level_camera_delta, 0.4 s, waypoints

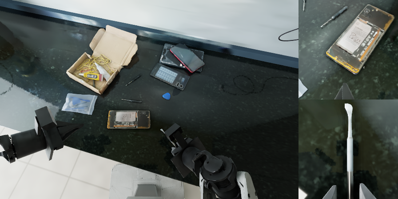R 96 508 27, -26 91 33, 78 0 62, 21. L -208 415 82, 65 61 44, 57 -1 -82, 0. Camera 524, 0 93 38, 100 0 0

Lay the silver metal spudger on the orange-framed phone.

R498501501500500501501 L500500500
